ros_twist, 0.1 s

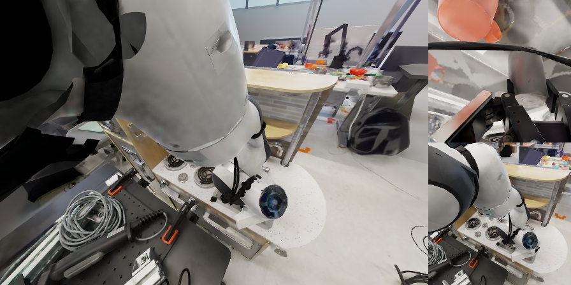R 576 -174 4, 37 41 -83, -74 67 1, 38. Camera 291 -296 574, 58 44 -68, 55 -83 -7

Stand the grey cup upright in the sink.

twist: {linear: {x: 0.002, y: -0.001, z: -0.020}, angular: {x: 0.01, y: 0.03, z: 0.03}}
gripper: {position: 0.000}
